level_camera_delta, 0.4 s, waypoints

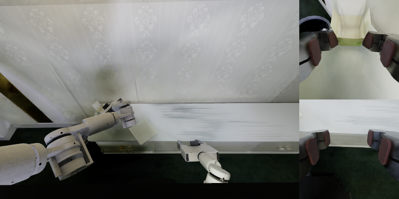R 229 906 359, 1 83 56, 100 -1 0, 101. L -383 925 626, -54 74 39, 58 -1 81, 54. Base. Camera 983, -2 78 63, 100 2 0

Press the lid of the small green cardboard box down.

R500500500500500500499 L509502502498507501499 B500500500
